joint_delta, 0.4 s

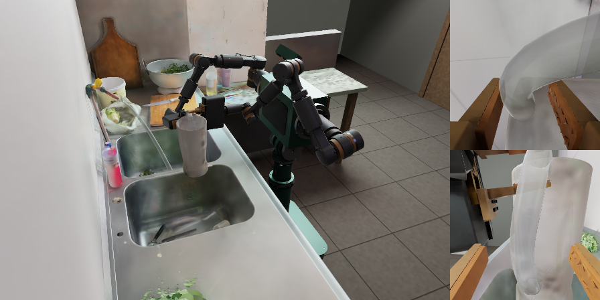R joints 9 93 100 63 89 97 -143, 502 -1 539, -15 96 25, 99 15 0, 51. L joints -73 126 42 -106 -73 77 -54, 501 54 611, 97 21 13, 10 13 -99, 27. Camera 787 1241 1271, -28 -77 -57, -94 34 0

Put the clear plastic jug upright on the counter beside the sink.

R503497500501499503503501 L498495498499501497503473
